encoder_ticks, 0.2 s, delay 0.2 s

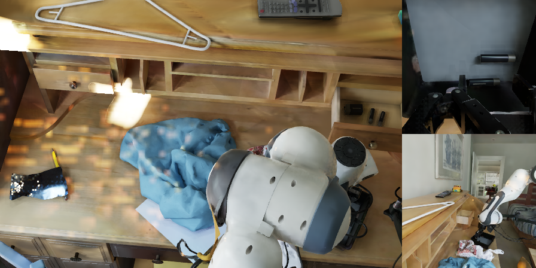R joints -6 27 -8 -128 29 169 -28, 570 -168 34, 24 -3 -97, 20 98 2, 57. Camera -188 -26 1352, 54 14 -83, 26 -97 0
1980,2352,1961,589,2383,3966,1726,57

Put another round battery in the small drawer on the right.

1965,2400,1977,624,2392,3985,1717,56
